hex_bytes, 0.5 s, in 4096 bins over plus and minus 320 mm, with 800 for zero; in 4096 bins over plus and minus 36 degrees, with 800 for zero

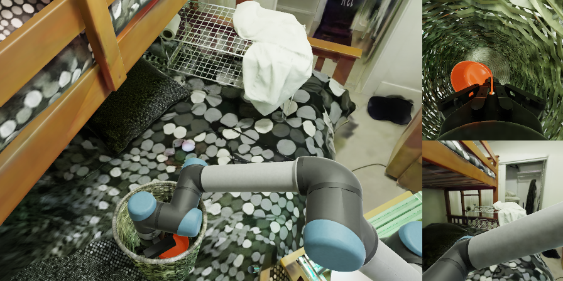R -173 1090 341, 3 99 -11, -85 -3 -53, 5. Camera 1193, 0 81 59, 100 0 0

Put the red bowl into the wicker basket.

7FE803808800800800FFF
